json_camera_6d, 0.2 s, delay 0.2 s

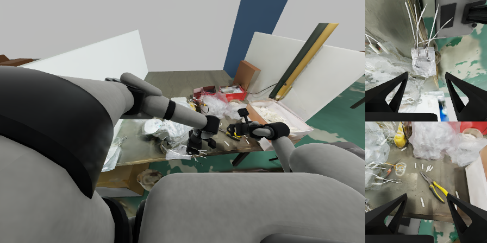R 322 40 630, -14 2 99, 98 -16 14, 89. L 44 145 580, -26 65 72, -16 70 -69, 83. Base. Camera 629, -1 -70 -72
{"right": {"position": [0.322, 0.040, 0.630], "rotation": [-0.157, -0.988, -0.005, 0.978, -0.156, 0.137], "gripper": 0.089}, "left": {"position": [0.044, 0.145, 0.580], "rotation": [0.954, 0.290, 0.079, -0.156, 0.704, -0.693], "gripper": 0.083}, "base": [0.000, 0.000, 0.000]}

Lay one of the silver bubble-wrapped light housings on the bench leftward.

{"right": {"position": [0.322, 0.040, 0.630], "rotation": [-0.157, -0.988, -0.005, 0.978, -0.156, 0.137], "gripper": 0.089}, "left": {"position": [0.042, 0.148, 0.594], "rotation": [0.928, 0.355, 0.111, -0.188, 0.705, -0.683], "gripper": 0.077}, "base": [0.000, 0.000, 0.000]}
